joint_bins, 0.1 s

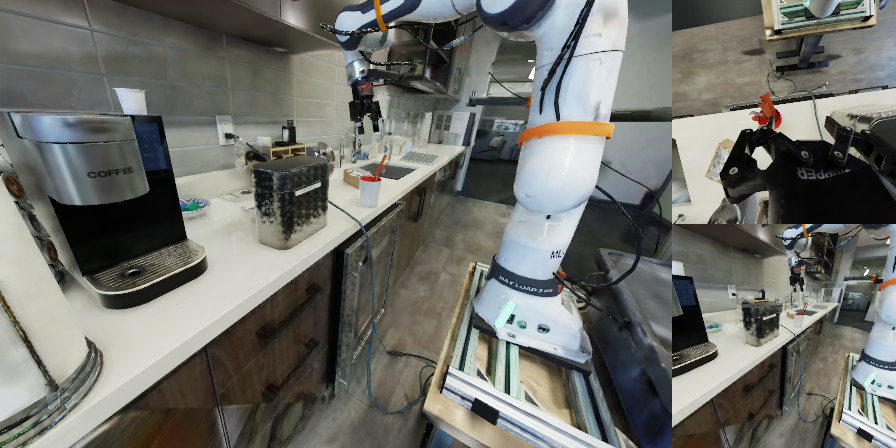R joints -12 9 -8 -88 -5 84 -14, 508 -205 291, -29 -2 -96, 11 99 -6, 88. Camera 90 635 354, 49 -77 -40, -83 -55 5

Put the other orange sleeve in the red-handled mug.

128 128 128 128 128 128 128 255
